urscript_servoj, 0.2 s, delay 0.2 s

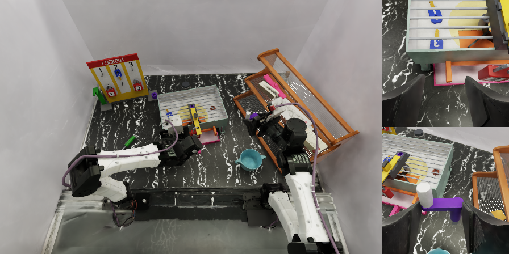R joints 2 36 39 -12 -25 -3, 265 -223 273, 87 46 -15, 47 -88 -1, 57. L joints -65 81 54 -32 -61 -59, 247 84 154, 90 14 -42, 18 -98 6, 59. Camera -192 2 962, 51 2 -86, 1 -100 -2
servoj([0.0349, 0.6249, 0.6762, -0.2167, -0.4427, -0.0486]) # right
rq_move(97) # right
servoj([-1.1382, 1.4157, 0.9478, -0.5602, -1.0560, -1.0237]) # left
rq_move(91) # left

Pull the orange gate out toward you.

rq_move(210) # right
servoj([-1.1939, 1.5315, 0.9345, -0.6124, -1.1059, -1.1723]) # left
rq_move(90) # left
